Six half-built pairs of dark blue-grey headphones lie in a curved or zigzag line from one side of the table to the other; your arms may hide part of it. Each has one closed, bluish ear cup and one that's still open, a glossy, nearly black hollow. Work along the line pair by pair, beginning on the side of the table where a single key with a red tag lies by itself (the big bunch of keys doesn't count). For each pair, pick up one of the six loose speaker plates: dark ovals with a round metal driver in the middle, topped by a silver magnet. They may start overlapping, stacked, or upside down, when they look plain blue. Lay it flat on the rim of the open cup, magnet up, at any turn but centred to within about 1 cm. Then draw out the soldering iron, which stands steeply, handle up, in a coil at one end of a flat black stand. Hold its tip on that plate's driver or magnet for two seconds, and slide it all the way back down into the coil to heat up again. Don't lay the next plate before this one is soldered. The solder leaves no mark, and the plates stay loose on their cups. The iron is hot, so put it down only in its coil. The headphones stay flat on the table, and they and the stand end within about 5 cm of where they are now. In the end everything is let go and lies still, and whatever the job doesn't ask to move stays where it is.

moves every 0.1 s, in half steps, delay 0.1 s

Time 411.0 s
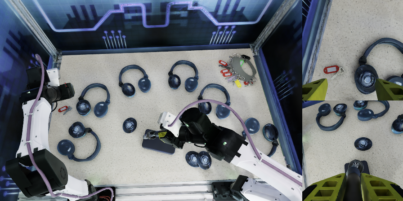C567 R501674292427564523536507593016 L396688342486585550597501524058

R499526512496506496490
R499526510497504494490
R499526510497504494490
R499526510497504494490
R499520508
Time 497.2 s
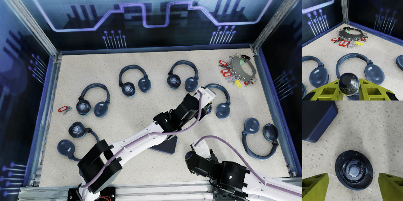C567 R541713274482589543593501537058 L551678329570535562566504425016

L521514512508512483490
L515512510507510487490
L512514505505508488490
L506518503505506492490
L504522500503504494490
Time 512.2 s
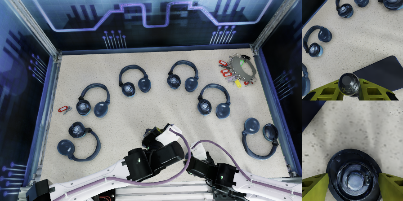C567 R541726274482589543593501537058 L502682295516566574573542447016

R504502498 L498524502
R504502500 L500520502
R504502498 L500516502
R504502498 L500516502
R504502498 L500516500
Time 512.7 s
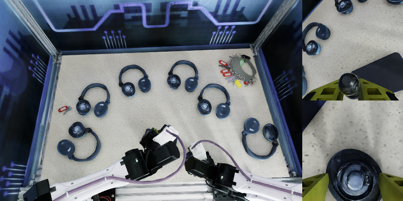C567 R541726274482589543593501537058 L500687296516566573573542447016

R504502498 L502514500
R504502498 L502514500
R504502498 L502514500
R504502498 L500512500
L502508500
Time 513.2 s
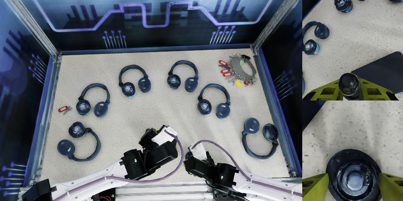C567 R541726274482588543593500537058 L499690296517566574574542446016

L502504500
L502504500
L502504500
hold
hold
hold
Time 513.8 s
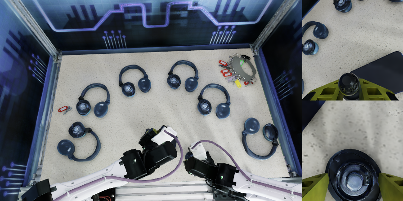C567 R541726274482588543593500537058 L499690296517566573574541446016

hold
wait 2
R500500500500500500461 L500502498500500500528
R500500500500500500461 L500502498500500500528
R498498496498500500477 L500502498500500500523
R498498498498500500477
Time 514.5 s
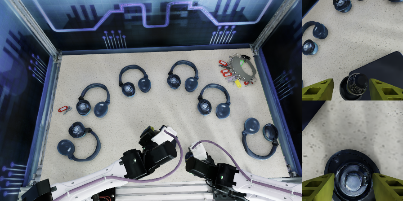C567 R541726274483588544593500537044 L499690296518566573574541446043

R498498498498500500477
hold
R498494498498500502490 L497498494500500500525
R496492498 L495496487500500500525
R494484499499500506490 L489488475500500500513
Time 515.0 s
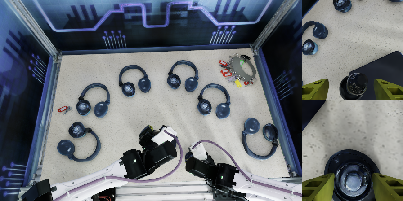C567 R541726274483588544593500537044 L499690296518566573574541446061

R492474501501500508490 L484480464
R490458501503500510490 L471472455
R485442505505500515490 L456470455498496504500
R493428513505504515490 L436464473498492502500
R500416520504506517490 L425460488496490502500
